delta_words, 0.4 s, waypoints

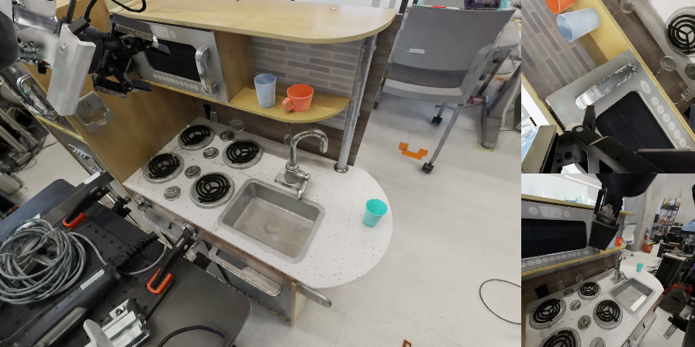R -223 238 489, 63 61 48, -68 73 -6, 88. Camera 602, -7 76 65, 100 9 0

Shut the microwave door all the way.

done
